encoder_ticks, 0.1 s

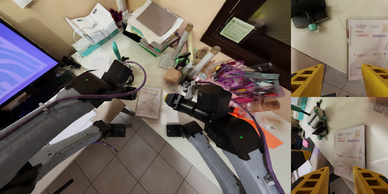R joints 19 28 33 -49 -18 44, 164 -118 168, 53 52 -67, -8 -76 -65, 32. L joints -35 67 51 -55 -2 -27, 205 94 134, 29 -16 -94, -14 -98 12, 56. Camera 51 -2 561, 29 0 -96, 0 -100 0
2268,2372,2426,1486,1844,2544,32,1648,2808,2631,1420,2022,1737,56

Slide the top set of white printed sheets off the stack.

2347,2334,2336,1605,1920,2649,31,1583,2850,2580,1526,2009,1659,55
